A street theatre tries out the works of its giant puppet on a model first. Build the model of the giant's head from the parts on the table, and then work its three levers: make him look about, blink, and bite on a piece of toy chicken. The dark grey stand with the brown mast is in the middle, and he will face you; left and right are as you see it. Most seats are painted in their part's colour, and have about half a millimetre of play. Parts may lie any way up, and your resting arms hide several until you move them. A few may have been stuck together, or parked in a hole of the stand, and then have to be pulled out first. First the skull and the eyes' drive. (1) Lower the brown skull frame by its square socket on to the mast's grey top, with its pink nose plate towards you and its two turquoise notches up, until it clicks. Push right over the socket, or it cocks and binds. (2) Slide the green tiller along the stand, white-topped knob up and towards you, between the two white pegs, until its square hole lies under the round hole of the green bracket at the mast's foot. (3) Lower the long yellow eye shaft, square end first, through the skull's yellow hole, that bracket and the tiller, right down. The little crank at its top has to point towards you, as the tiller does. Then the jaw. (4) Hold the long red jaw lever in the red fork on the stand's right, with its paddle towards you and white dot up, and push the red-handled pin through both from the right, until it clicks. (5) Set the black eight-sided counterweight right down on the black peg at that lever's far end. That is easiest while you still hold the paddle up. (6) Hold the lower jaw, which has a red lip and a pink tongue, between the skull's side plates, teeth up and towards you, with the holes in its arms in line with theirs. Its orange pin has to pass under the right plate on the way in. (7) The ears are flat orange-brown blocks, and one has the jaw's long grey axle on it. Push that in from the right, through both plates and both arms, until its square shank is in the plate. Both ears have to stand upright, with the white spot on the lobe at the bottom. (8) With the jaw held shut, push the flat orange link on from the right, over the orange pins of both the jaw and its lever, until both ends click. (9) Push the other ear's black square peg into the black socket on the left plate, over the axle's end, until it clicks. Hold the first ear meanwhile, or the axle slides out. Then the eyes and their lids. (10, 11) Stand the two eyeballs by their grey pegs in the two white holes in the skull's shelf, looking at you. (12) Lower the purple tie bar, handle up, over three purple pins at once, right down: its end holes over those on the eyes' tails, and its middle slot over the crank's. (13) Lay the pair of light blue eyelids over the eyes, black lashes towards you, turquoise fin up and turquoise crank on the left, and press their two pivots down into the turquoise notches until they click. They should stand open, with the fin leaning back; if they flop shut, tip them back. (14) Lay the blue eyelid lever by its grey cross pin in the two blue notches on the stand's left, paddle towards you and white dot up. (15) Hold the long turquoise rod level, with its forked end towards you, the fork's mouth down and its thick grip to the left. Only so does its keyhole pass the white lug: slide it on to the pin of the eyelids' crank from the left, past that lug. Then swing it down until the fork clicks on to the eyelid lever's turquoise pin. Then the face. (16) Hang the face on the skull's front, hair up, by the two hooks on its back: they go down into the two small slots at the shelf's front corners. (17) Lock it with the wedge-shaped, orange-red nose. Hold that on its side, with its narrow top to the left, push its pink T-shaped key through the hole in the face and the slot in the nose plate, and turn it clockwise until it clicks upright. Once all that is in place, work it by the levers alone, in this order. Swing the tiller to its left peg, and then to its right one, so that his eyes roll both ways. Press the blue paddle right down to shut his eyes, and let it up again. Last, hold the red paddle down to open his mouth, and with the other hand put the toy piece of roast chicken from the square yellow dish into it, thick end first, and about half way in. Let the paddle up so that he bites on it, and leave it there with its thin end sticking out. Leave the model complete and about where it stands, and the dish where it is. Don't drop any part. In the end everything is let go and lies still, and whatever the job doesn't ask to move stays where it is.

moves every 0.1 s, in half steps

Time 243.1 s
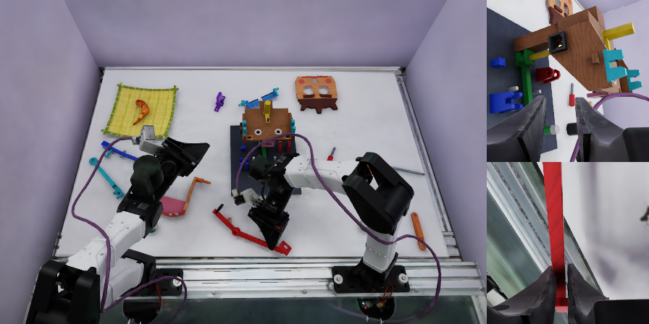C561 R515730315465575444542566562007 L470689374544512589548413488024

R519442536512524481493 L449364476531524574500
R529452539513530476493 L487418452532528584500
R534456541514534474493 L526470437533532592500
R535454543515536471493 L569540431529538598500
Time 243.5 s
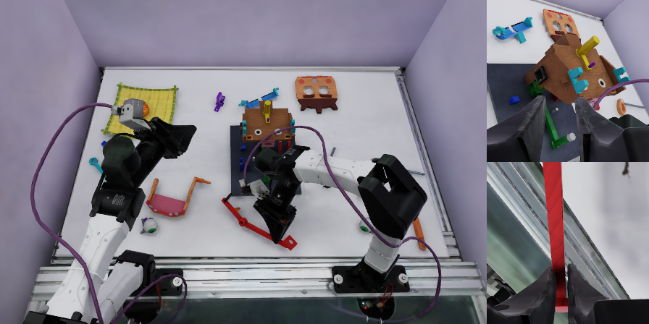C561 R519725318466579450556560557007 L467667369550506587572442463024

R536450542517538471493 L589574428530540602500
R540448541517540471493 L583576430540538600500
R542448540518542472493 L570570435548534598500
R541450538517542475493 L555564434555532595500
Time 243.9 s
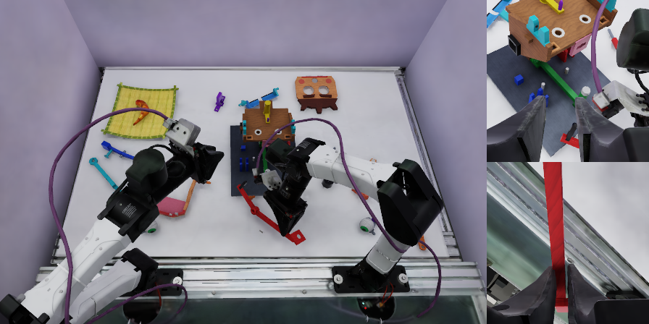C561 R524720322467585460572550548008 L484673356567514573574486435024

R541452536517540475493 L546570433559530594500
R539456531515538476493 L536572430562530590500
R538460529515538476493 L529568428566530589500
R533462526512538479493 L520556427571530585500
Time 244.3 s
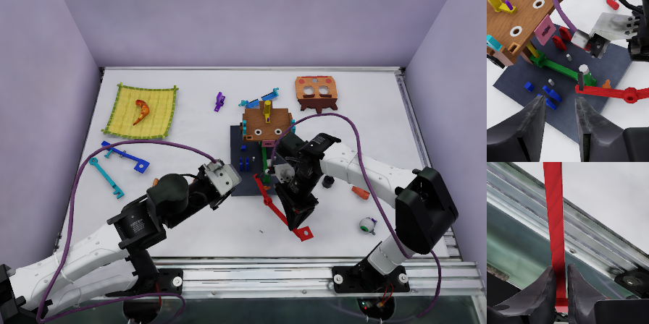C561 R528716324469589467582542538008 L493677344575518564558529424024

R530466523508538480493 L516548426574532582500
R524472519501540480493 L510544426579532578500
R521478516495540480493 L504540428582532575500
R520482514491542480493 L505528424587534564500
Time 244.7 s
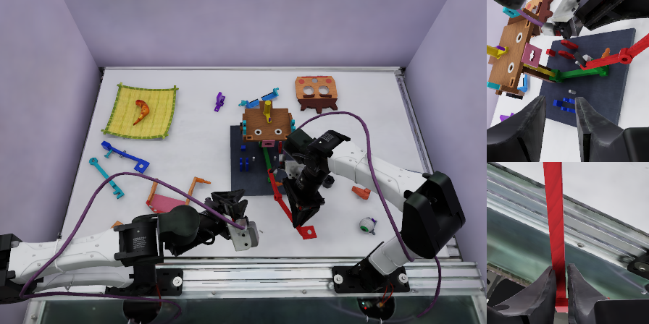C561 R532714325471591471591536520008 L499679328583521552521574436024

R520484514489544481493 L508514421588534556500
R519486512487542481493 L533506409583538541500
R519486510487540481493 L559500403575538526500
R517488507485538482493 L595526434555528518500
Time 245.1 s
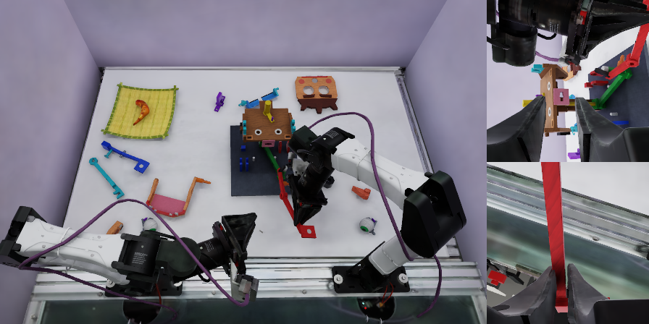C561 R532712326469590469594534504007 L506677312591518538494595468024

R524490506483542476493 L619556466542514517500
R528494507482544473493 L618580502526502512500
R534496507480546467493 L606584517515500507500
R539500507479546465492 L583570523508502497500
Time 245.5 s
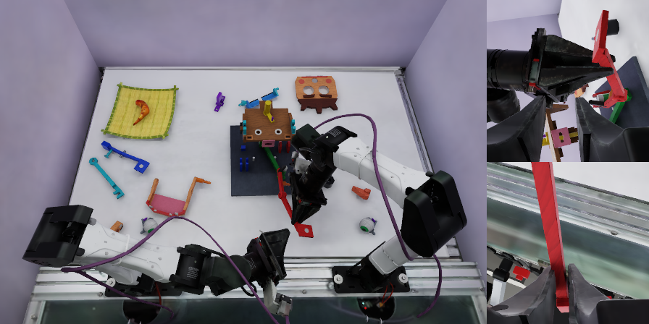C561 R530711326464587467593536493009 L524694311588528539477596484024

R543502506478548461492 L569550522503502490500
R543506506475548460492 L553542517501504491500
R545510507474546458491 L538538512500504494500
R545512507474544458490 L523514505499504490500
